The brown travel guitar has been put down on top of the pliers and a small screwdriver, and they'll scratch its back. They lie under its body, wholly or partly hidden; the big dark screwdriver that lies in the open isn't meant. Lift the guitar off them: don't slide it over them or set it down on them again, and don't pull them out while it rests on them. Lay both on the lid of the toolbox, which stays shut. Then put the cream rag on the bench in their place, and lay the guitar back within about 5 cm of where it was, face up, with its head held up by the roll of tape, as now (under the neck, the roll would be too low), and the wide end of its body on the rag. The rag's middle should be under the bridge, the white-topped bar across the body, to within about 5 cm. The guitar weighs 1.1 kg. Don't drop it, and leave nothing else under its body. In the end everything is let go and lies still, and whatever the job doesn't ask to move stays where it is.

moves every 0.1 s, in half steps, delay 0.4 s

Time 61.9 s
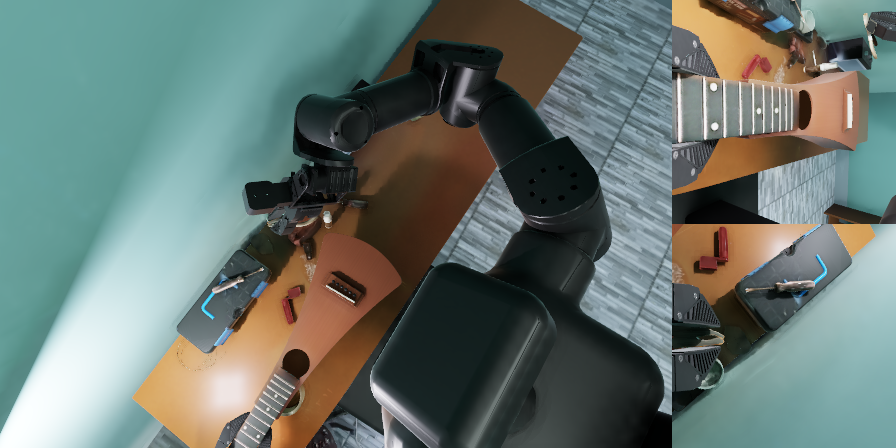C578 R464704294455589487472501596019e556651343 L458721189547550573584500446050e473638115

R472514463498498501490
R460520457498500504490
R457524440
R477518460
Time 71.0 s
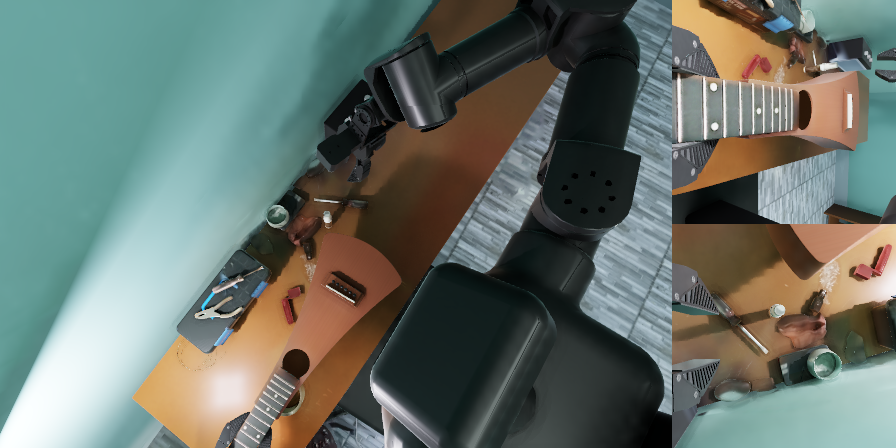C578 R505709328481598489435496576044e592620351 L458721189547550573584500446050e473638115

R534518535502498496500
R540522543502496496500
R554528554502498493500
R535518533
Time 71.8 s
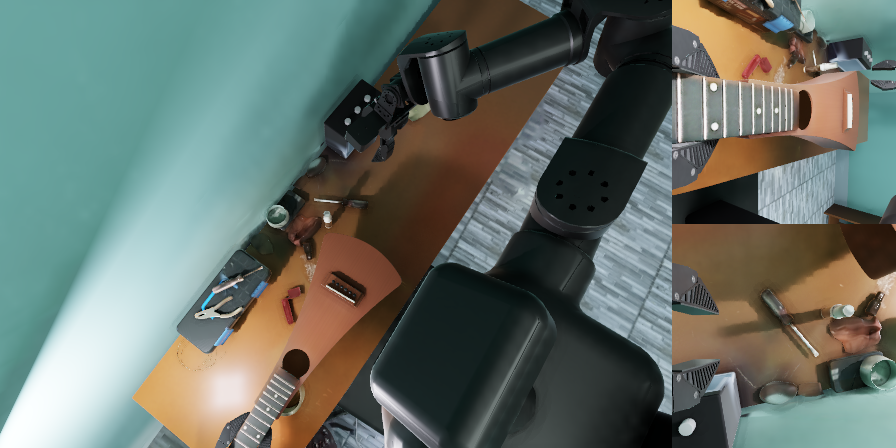C578 R520717344486599491430497572044e606617345 L458721189547550573584500446050e473638115

R534518535504498495500
R541522544504494495500
R555528556504496495500e508482494
R537518535e502484499
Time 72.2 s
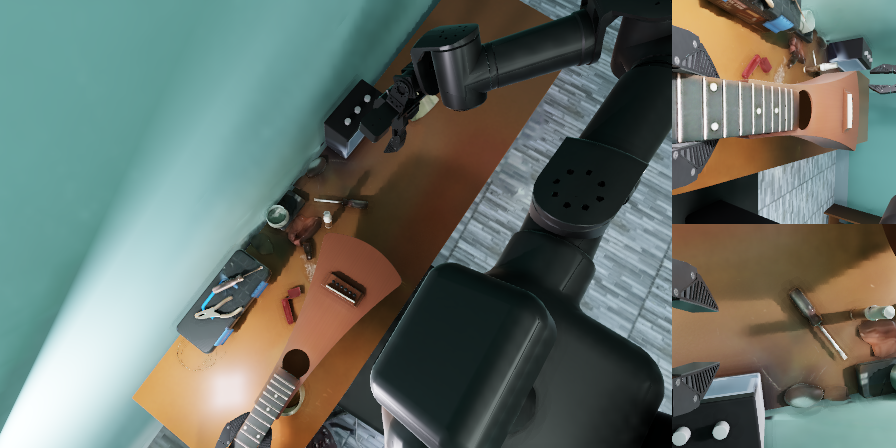C578 R527721352488599493428497569049e610616343 L458721189547550573584500446050e473638115

R536518538504498495500
R538522544502496496500
R551526557504496495500
R537518535
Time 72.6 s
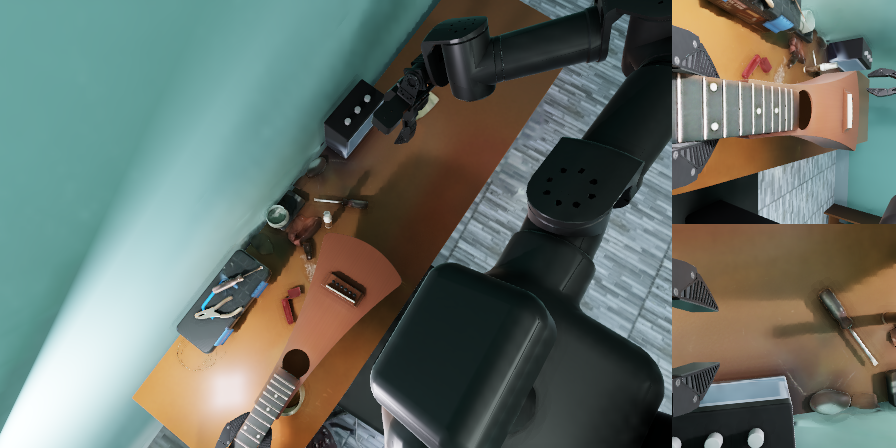C578 R534725359491599494426497567049e612614342 L458721189547550573584500446050e473638115

R532522536502498496508
R534530545502496496508
R542540556504496492506
R525526533502498496500
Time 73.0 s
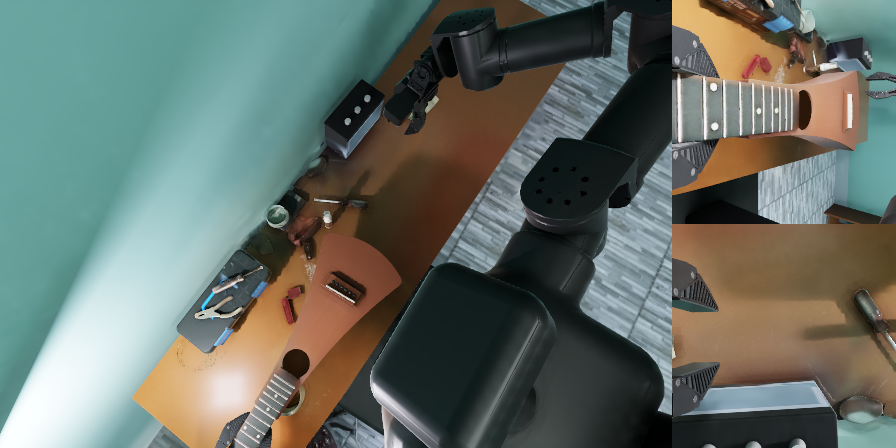C578 R542729367493600496424498565049e612613342 L458721189547550573584500446050e473638115

R519526528502498496508
R518530534503496498508
R518534534502496496506
R518528527
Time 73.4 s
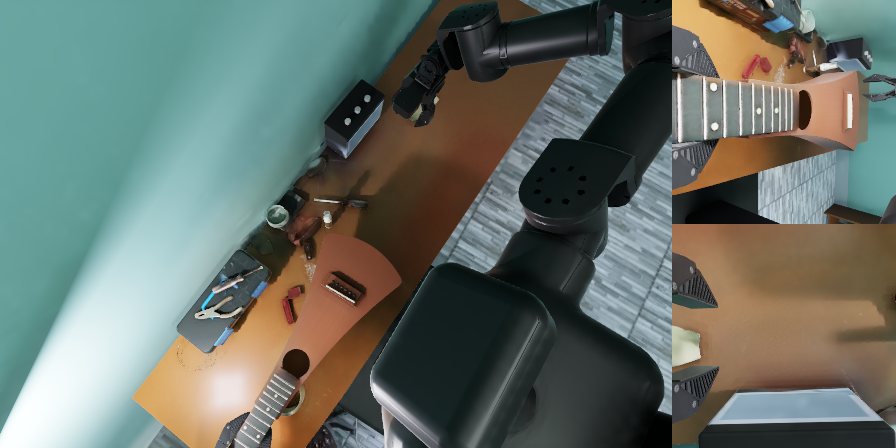C578 R548734376496600497422499563056e611615343 L458721189547550573584500446050e473638115

R511520522502498499500
R510516520502498499505
R508514514500498497505
R506514511
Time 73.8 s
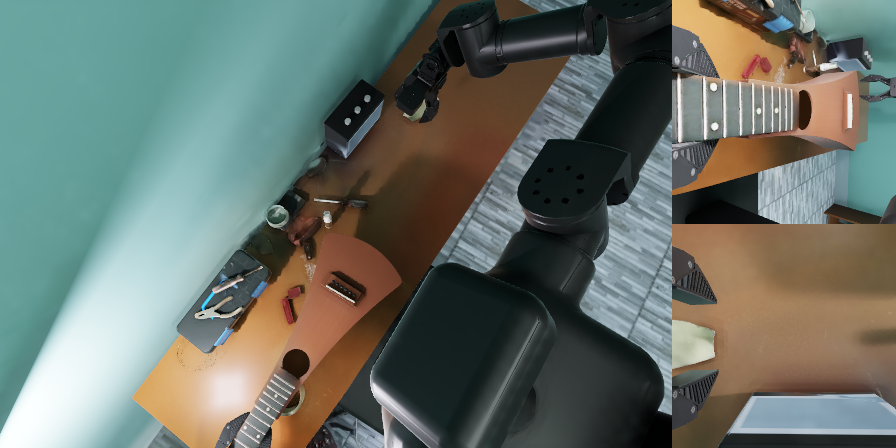C578 R551740382498600498421499561063e608617344 L458721189547550573584500446050e473638115

R504512509
R504510509
R504508509502498499500
R504508509
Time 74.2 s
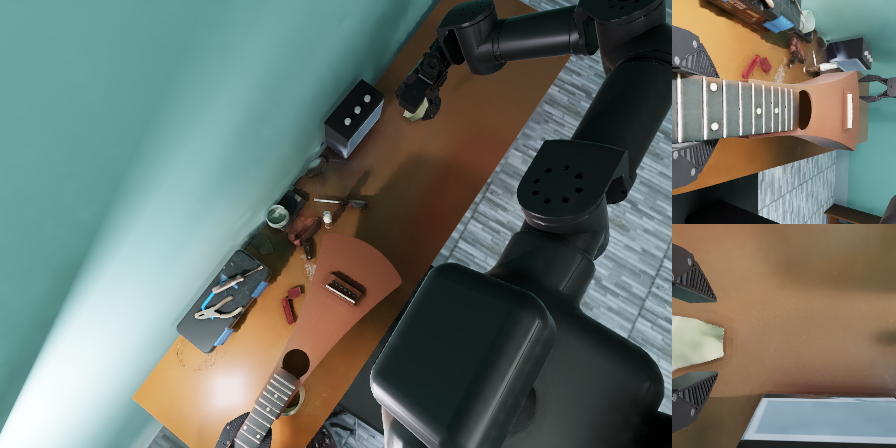C578 R553743385499600499420500560067e607619345 L458721189547550573584500446050e473638115

R502508509
R502506506
hold
hold
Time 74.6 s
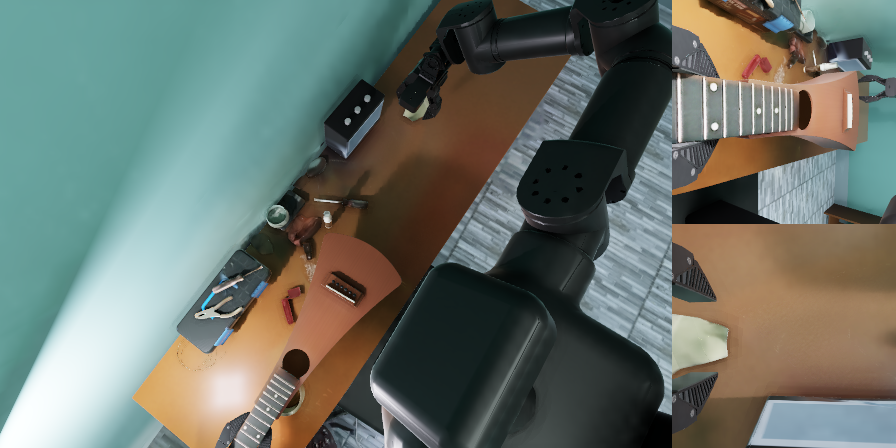C578 R554745386500600499419500559068e606620346 L458721189547550573584500446050e473638115

hold
hold
R497520502
R497538502
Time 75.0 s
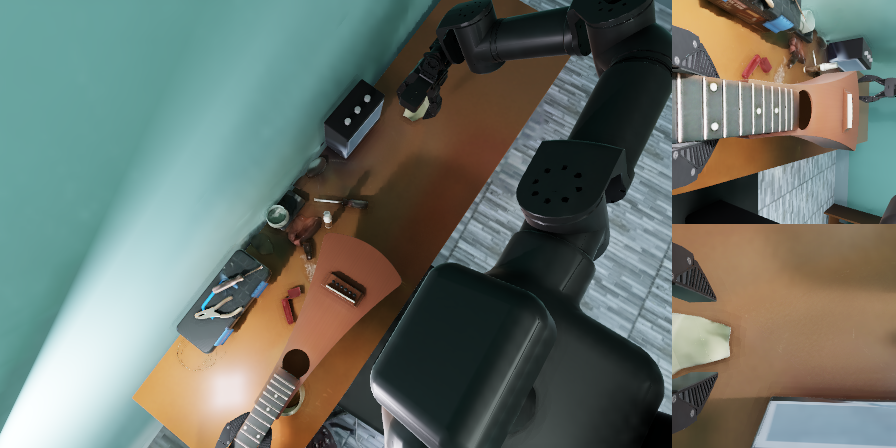C578 R555745387500600499419500559068e605621346 L458721189547550573584500446050e473638115

R497550500
R498550501
R498544501
R500540500500502500500
R500522500500502500467
R502508499499502498467
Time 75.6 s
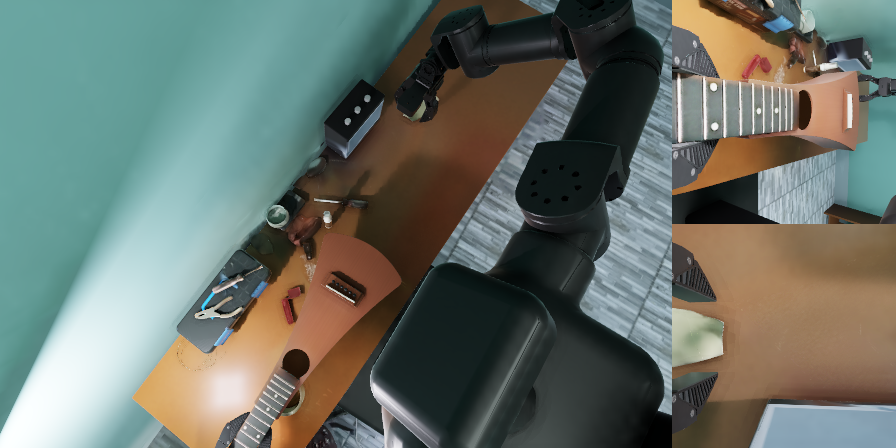C578 R554753388500600500419500559068e601625347 L458721189547550573584500446050e473638115

R501500502500500500474
R498500501500500500490
R498500501500500500493
R500500500500500500493
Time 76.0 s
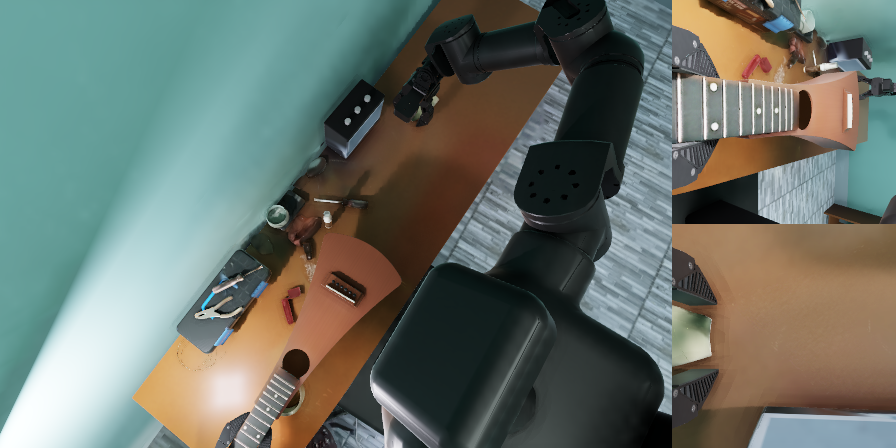C578 R554759388500600500420500560053e598629348 L458721189547550573584500446050e473638115

R500500500500500500493
R500488490
R500478480
R498468471
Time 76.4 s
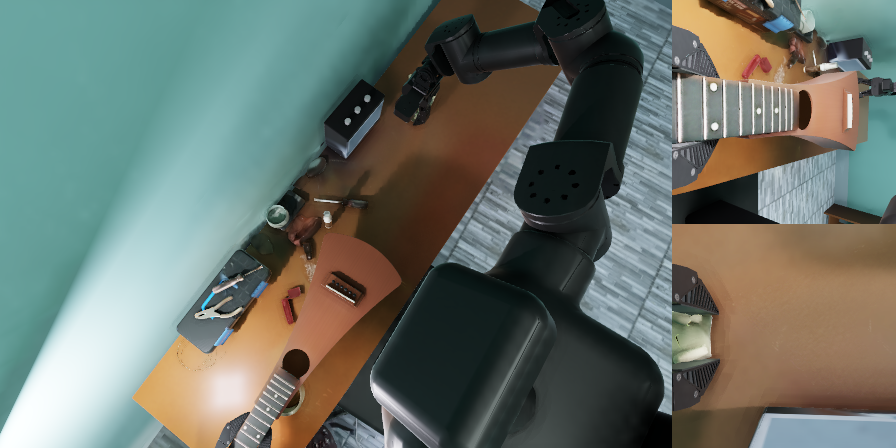C578 R554759388500600500420500560043e598629348 L458721189547550573584500446050e473638115

R496462468
R497474480
R496488495
R497496502
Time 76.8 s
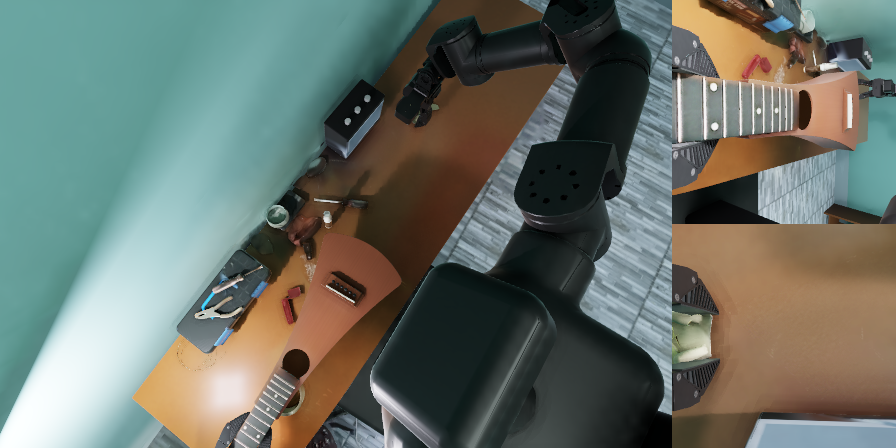C578 R554757385500600499420501560042e600627347 L458721189547550573584500446050e473638115

R497498502
R497498502
hold
hold
